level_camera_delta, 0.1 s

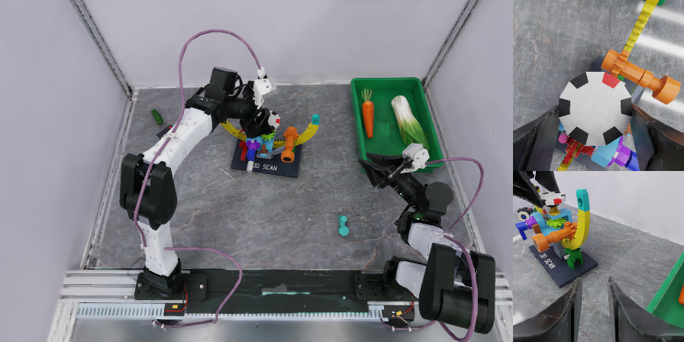R 262 746 441, -63 -15 76, 77 0 64, 24. L -4 752 580, 81 51 29, 33 1 -94, 70. Camera 948, -4 88 48, 100 4 0

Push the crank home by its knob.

R500500500500500500499 L500501500499500500484
